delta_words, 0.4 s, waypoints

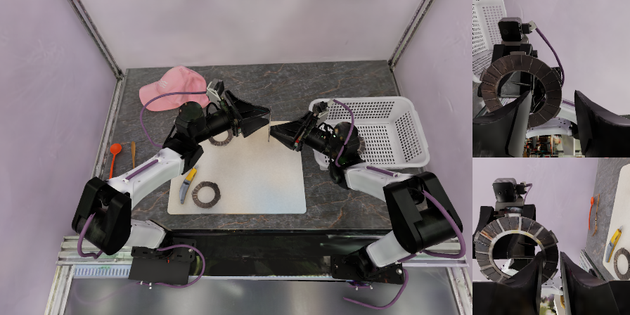R 66 713 448, -82 -3 57, 1 100 8, 19. L 30 637 445, 90 -3 43, 0 -100 -8, 48. Camera 945, -6 89 45, 100 6 0

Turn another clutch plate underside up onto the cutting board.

R right 0 close 19 L right 6 up 2 away 1 tipaway 1 tipright 1 close 1
